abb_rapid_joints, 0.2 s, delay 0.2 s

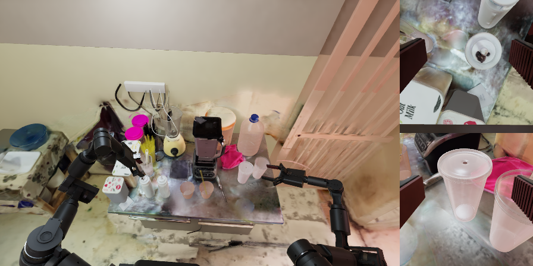R joints -108 48 131 -78 122 79 -78, 580 -438 202, 43 79 -43, 88 -47 2, 83. L joints 25 62 -74 -95 -66 117 5, 498 281 277, 14 -24 -96, -93 -36 -5, 80. Camera -73 -65 1228, 68 3 -74, 6 -100 2
T_ROB_R: MoveAbsJ [-108.0,47.8,131.5,-78.2,121.7,79.3,-78.5], vmax, fine, tool0;
T_ROB_R: g_MoveTo 83.2;
T_ROB_L: MoveAbsJ [25.1,62.4,-74.4,-94.6,-65.9,117.2,5.3], vmax, fine, tool0;
T_ROB_L: g_MoveTo 79.5;

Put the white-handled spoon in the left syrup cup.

T_ROB_R: g_MoveTo 84.8;
T_ROB_L: MoveAbsJ [31.2,62.5,-75.4,-97.9,-51.3,108.5,-13.9], vmax, fine, tool0;
T_ROB_L: g_MoveTo 65.7;
